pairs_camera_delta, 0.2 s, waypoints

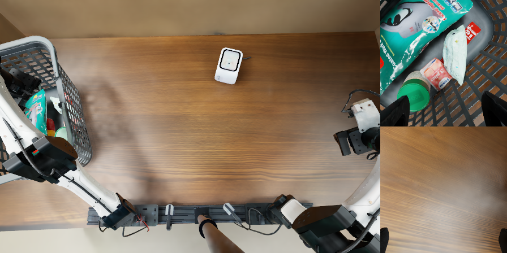R 489 13 707, 14 -18 97, 90 -39 -20, 103. L -485 -86 727, -14 17 98, 41 -89 21, 64. Camera 912, 0 -31 -95

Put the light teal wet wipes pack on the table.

R: rotation rx=+0.1 ry=-0.1 rz=+0.0 | L: position x=-8 y=-3 z=+38 rotation rx=-0.9 ry=+0.5 rz=-4.9 grip=-1
